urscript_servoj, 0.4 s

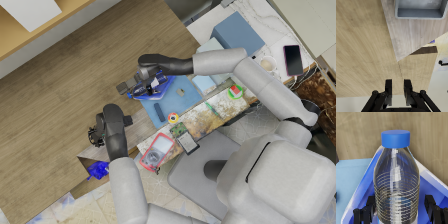R joints 74 18 -83 -56 12 60 58, 558 -121 20, 14 6 -99, 89 -45 10, 68. L joints -104 11 132 -60 -9 17 -72, 585 212 109, 26 43 -87, -86 51 0, 17. Camera 288 112 1173, 9 -16 -98, -84 -54 1
servoj([1.2985, 0.3110, -1.4507, -0.9793, 0.2072, 1.0500, 1.0057]) # right
rq_move(15) # right
servoj([-1.8170, 0.1979, 2.3002, -1.0558, -0.1634, 0.3017, -1.2494]) # left
rq_move(195) # left

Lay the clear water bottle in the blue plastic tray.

servoj([1.3262, 0.3267, -1.4590, -1.0103, 0.2082, 1.0689, 1.0330]) # right
rq_move(10) # right
rq_move(197) # left
